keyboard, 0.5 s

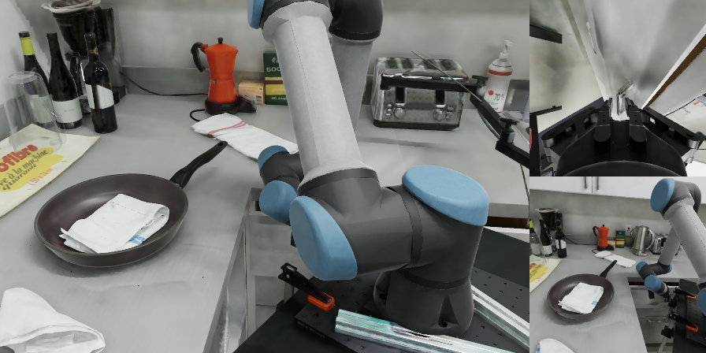R 226 680 913, 71 61 35, 10 -58 81, 26. Camera 613, 0 49 87, 100 0 0

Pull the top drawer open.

> a9 r7 s2 j1 x1
